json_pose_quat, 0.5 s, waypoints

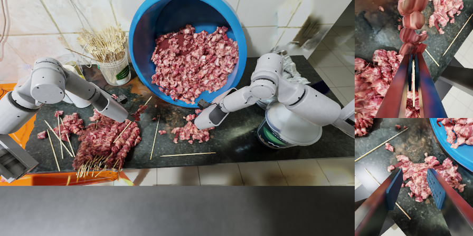R 445 -81 140, 32 39 -86, 76 -65 0, 35. L 437 183 149, 14 -42 -90, -73 -66 19, 3. Base. Head 0 56. Camera 61 2 710, 56 0 -83, 0 -100 0
{"right": {"position": [0.445, -0.081, 0.140], "rotation": [0.111, -0.877, -0.405, -0.235], "gripper": 0.035}, "left": {"position": [0.437, 0.183, 0.149], "rotation": [0.171, 0.898, -0.378, 0.150], "gripper": 0.003}, "base": [0.000, 0.000, 0.000], "head": [0.000, 0.977]}

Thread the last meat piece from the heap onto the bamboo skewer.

{"right": {"rotation": [0.110, -0.877, -0.404, -0.235], "gripper": 0.036}, "left": {"position": [0.443, 0.164, 0.130], "rotation": [0.084, 0.977, -0.181, 0.077], "gripper": 0.000}, "head": [0.000, 0.976]}
